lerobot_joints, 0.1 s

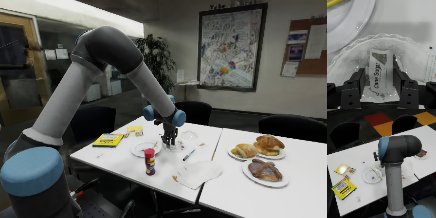R joints -191 -52 102 -145 -90 -94, 645 11 34, 7 -1 -100, 99 -12 8, 37. Camera -94 -457 527, 78 55 -29, 56 -83 -3
{"j1.pos": -191.0, "j2.pos": -51.7, "j3.pos": 102.2, "j4.pos": -144.7, "j5.pos": -89.9, "j6.pos": -94.3, "grip.pos": 43}

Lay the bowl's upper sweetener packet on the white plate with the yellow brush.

{"j1.pos": -190.9, "j2.pos": -50.8, "j3.pos": 102.0, "j4.pos": -145.3, "j5.pos": -89.9, "j6.pos": -94.1, "grip.pos": 44}
